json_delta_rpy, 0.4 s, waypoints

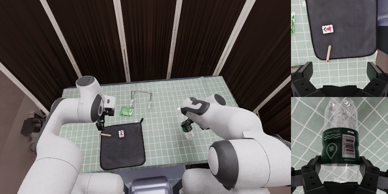R 375 -237 134, 9 31 -95, -66 73 18, 59. L 319 245 301, -3 -1 -100, -100 0 3, 85. Camera -85 20 1101, 57 0 -82, -2 -100 -2

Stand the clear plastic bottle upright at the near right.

{"right": {"position": {"x": -4.0, "y": -18.8, "z": 12.6}, "rotation": {"roll": 12.2, "pitch": -15.9, "yaw": 5.3}, "grip": 0.23}}
